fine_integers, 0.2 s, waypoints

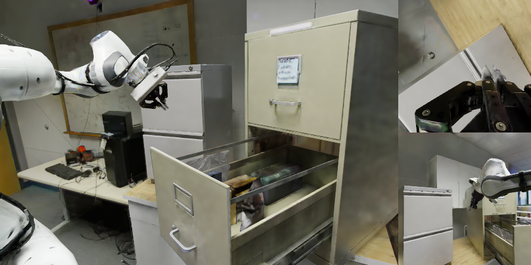R 560 92 521, 70 -6 -71, -59 50 -63, 0. Camera -176 -545 642, 81 53 -24, 53 -84 -5
56036,9208,52076,-11859,21233,-5670,0

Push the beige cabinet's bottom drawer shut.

51037,7538,51534,-9916,22341,-5432,18
